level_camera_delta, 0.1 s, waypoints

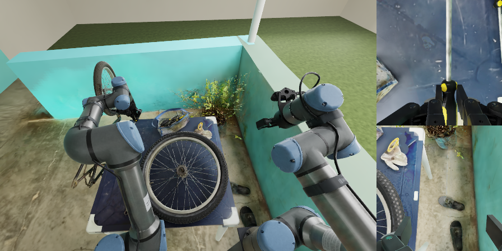R 339 556 488, -4 89 46, 99 -1 10, 87. L -372 827 810, 5 100 4, -99 5 15, 19. Camera 969, -1 74 67, 100 2 0

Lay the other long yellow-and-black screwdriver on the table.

L430590480496486504481
